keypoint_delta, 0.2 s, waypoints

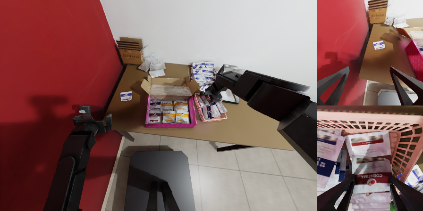R 396 599 405, 1 100 0, -15 0 99, 74. L -290 442 193, -13 52 85, 99 15 6, 99. Base. Camera 637, 1 87 50, 100 -2 0

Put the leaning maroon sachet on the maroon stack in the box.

R501488495500497500503501491 L500500500500500500500500500
